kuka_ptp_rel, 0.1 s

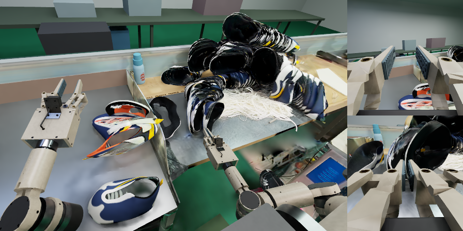R joints 123 -58 9 105 -56 -85 -80, 510 -406 95, 97 -20 -15, -20 -98 2, 5. L joints -123 -109 161 -91 69 59 -64, 625 41 353, 94 -31 14, -31 -95 -4, 33. Base. Head -26 45. Camera 164 -25 631, 63 -37 -69, -43 -90 9

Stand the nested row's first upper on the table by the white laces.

R: PTP_REL {A1 -0.77, A2 0.47, A3 -0.11, A4 0.90, A5 -0.69, A6 -0.53, A7 -0.05}
R: GRIP(0.0)
L: GRIP(33.8)
